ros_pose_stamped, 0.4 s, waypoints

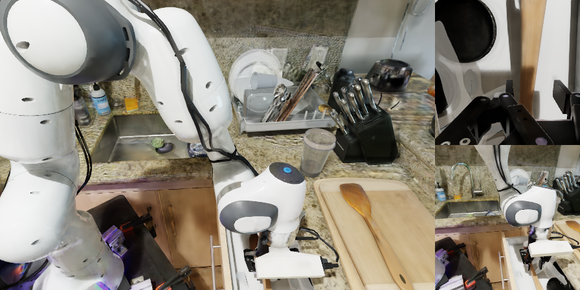R 354 -297 111, -6 -8 -99, -78 63 0, 50. Camera 53 -447 779, 51 61 -61, 77 -64 0
pose: {position: {x: 0.3542, y: -0.2974, z: 0.1110}, orientation: {x: 0.431, y: -0.901, z: 0.023, w: 0.047}}
gripper: {position: 0.0502}

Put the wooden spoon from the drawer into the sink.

pose: {position: {x: 0.3524, y: -0.3009, z: 0.0679}, orientation: {x: 0.424, y: -0.904, z: 0.022, w: 0.047}}
gripper: {position: 0.0440}
